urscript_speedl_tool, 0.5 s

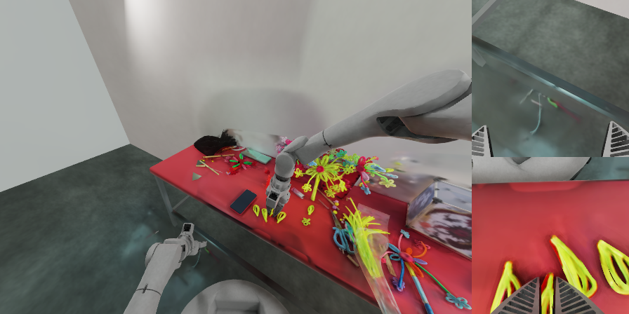R 199 631 446, -1 100 0, -84 0 54, 13. L -206 840 397, -1 87 50, 100 2 -1, 119. Base. Camera 646, 2 55 83, 100 -3 0

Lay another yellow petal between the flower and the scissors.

speedl(in_tool([0.002, -0.004, -0.083, 0.01, 0.01, 0.74]), a=5) # right
rq_move(233) # right
speedl(in_tool([-0.001, 0.000, 0.000, 0.00, 0.00, 0.00]), a=5) # left
rq_move(2) # left
set_base([0.000, 0.000, 0.000])
